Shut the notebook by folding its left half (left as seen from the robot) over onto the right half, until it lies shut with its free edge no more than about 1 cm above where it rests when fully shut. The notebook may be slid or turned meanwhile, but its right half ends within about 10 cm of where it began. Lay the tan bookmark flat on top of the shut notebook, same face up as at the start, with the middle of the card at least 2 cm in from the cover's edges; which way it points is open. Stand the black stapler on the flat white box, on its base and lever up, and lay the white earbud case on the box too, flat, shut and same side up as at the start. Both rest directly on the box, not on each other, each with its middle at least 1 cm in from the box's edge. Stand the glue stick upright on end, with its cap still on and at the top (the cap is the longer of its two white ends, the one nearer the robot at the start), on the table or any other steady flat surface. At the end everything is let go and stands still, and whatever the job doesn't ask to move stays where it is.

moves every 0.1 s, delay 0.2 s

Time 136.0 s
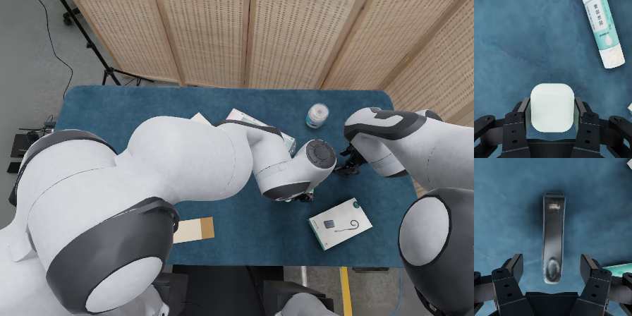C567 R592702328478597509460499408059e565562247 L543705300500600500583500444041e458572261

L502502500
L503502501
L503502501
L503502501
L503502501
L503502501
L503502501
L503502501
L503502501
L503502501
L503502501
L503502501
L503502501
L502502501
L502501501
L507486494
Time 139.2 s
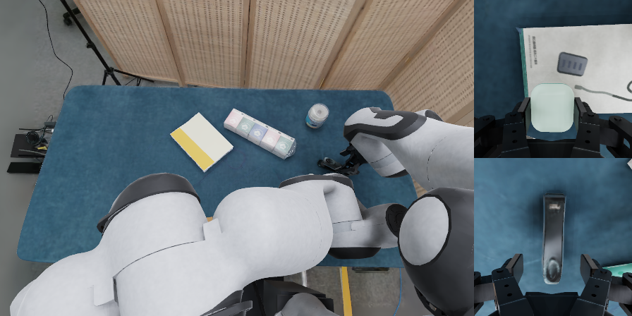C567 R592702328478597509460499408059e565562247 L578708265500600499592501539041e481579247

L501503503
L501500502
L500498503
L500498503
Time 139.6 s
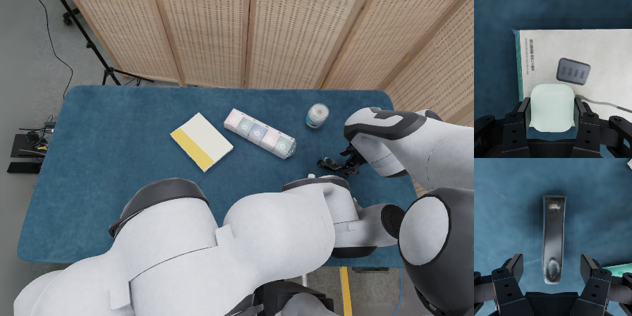C567 R592702328478597509460499408059e565562247 L578710266499600499592501540041e483580246

L500498503
L500498503
L500498503
L499498502
L499499500
L499499500
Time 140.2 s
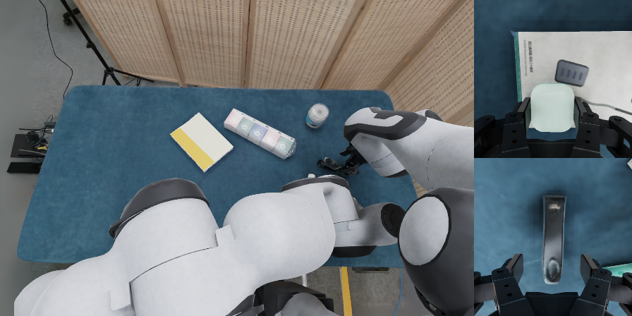C567 R592702328478597509460499408059e565562247 L578709266500600500592501540041e483580246

hold
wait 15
R499514500 L499499499500500500530
R497527501500501500500 L499499499500500500530
R497534501 L499497499500500500530
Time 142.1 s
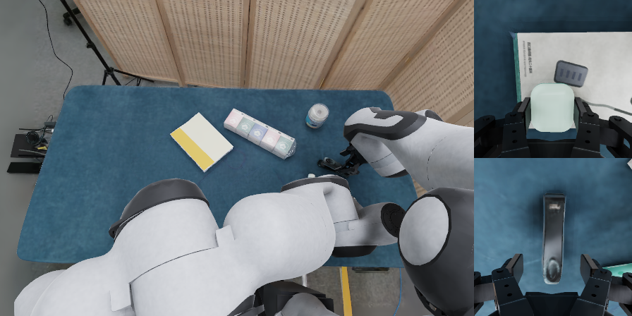C567 R592702328478597509460499408059e566562248 L578709266500600500592500540041e483580246

R497536503 L499495499500501500524
R497530505 L490481499500501500512
R498522507 L480467499e480472484
R499512508503500500500 L457468500496514503500e468466489
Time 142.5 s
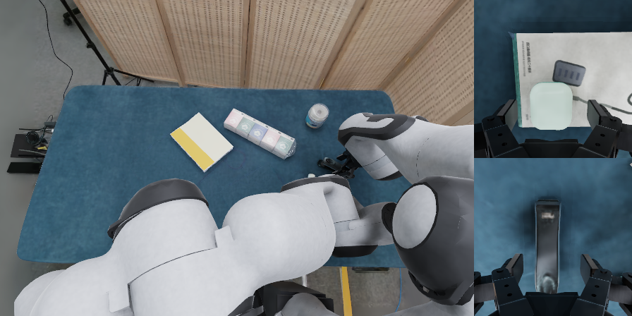C567 R591711326478597507459497409059e566565252 L579708267500600500592500539071e481578245

R500505508504500500500 L436473501493528506500
R499501507504501501500 L416484502490537508500
R499500506504501501500 L404493501488540508500
R499500505504500501500 L400499500487541508500
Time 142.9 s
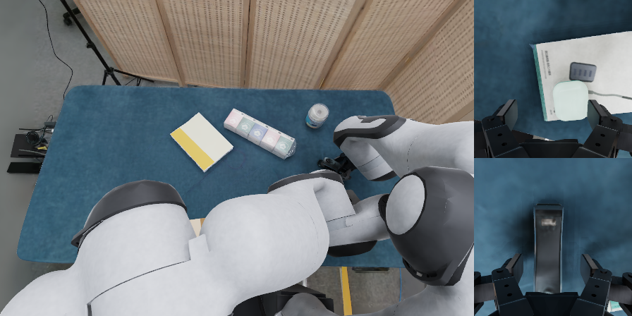C567 R592714327479598506459497409059e567567255 L566699267496600495598504518071e474571243

R499500504503500501500 L399500498487541508500
R499500503503500501460 L401499496487541507500
R500501501502500500460 L403497495487542507500
R500501500501500500460 L404495495488542507500
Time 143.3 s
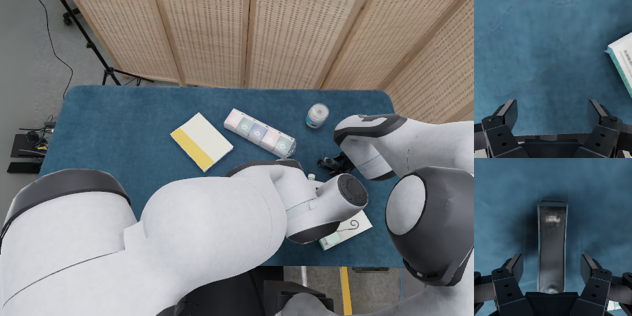C567 R591714328478597509459499409058e567567255 L537700270484598486596512474071e462563243

R500501498500500500460 L405494495488542507500
R499501498499500500473 L405494497489542507500
R499501498499500500476 L404494499489543507500
R499501498499500500476 L403495502490544508505
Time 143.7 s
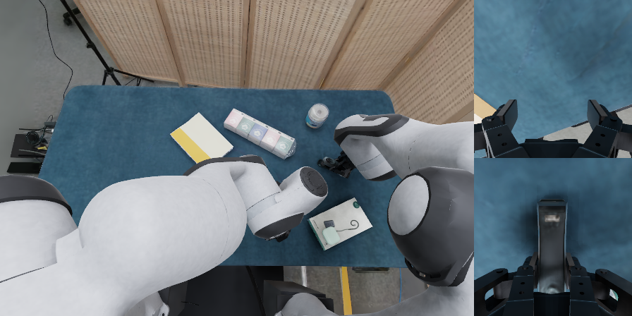C567 R591714328478597510459500409024e568567255 L510700269471594481575510435071e453558238

R499501498499500500476 L402496503490544508505
R499495498 L410503504491543508505
R499488498 L417510505491542508500
R499479498 L439520505495530506500
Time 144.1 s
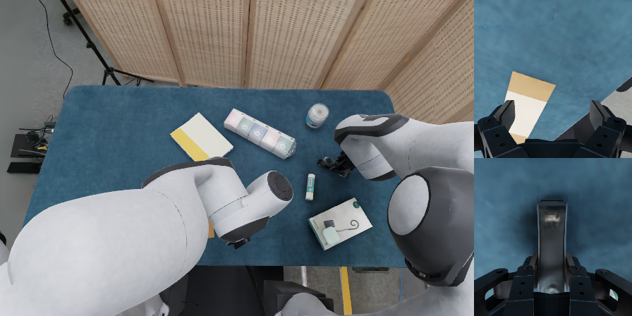C567 R591714328478597510459500409024e568567254 L482700269458589485540503408076e446554232

R499470498 L459529505498518503500
R499465498 L479530505500509501500
R500463497 L491530505499505500500
R500470496 L498528504
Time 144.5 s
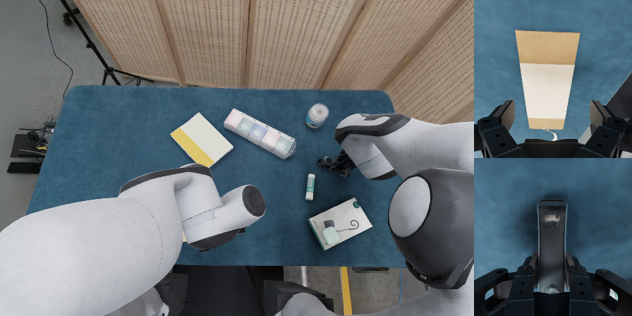C567 R591711329477597510459500409024e567566253 L465705269451587492517501401076e444553231

R499478494 L502526504
R499485492 L503523504
R498489491 L503520506
R499489491 L504515507
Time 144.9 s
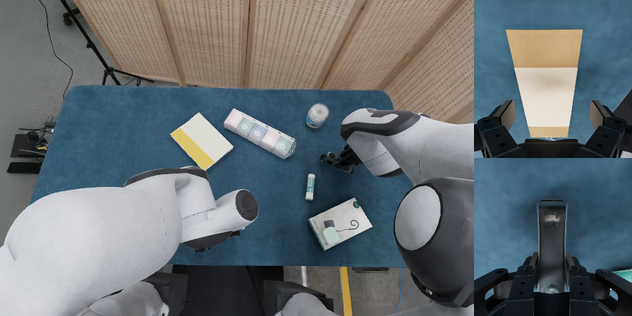C567 R592706330477597511459501409024e567564250 L464710269452587492515499401076e445555235

R499489492 L504512508
R499489494 L505510508
R498490496 L505510508
R499494497 L504510508
